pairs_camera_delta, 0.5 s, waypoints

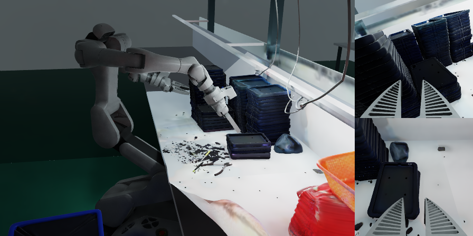R 291 49 1815, 57 75 34, 12 34 -93, 41. L 59 -169 2267, 92 29 25, 2 61 -79, 41. Camera 841, 0 -94 -34

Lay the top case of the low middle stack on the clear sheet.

R: position x=+64 y=+68 z=+27 rotation rx=+0.7 ry=+3.1 rz=-4.1 grip=+1 | L: grip=+1
